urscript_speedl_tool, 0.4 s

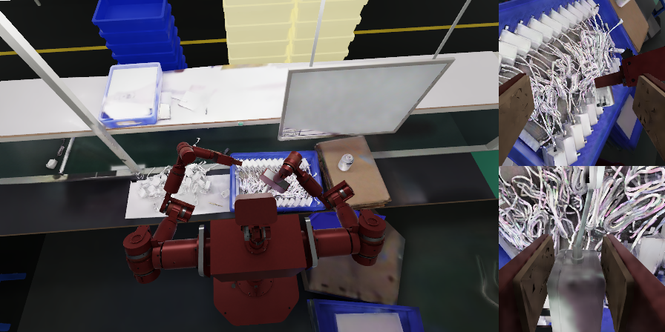R 84 1274 561, -22 96 16, 81 28 -51, 25. L -81 1137 633, 79 61 10, 54 -61 -58, 58. Camera 1401, -1 88 47, 100 1 0

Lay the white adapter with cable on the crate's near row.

speedl(in_tool([0.004, 0.171, -0.008, -0.61, -0.10, -0.03]), a=5) # right
rq_move(255) # right
speedl(in_tool([0.000, 0.000, 0.000, 0.00, 0.00, 0.00]), a=5) # left
rq_move(55) # left
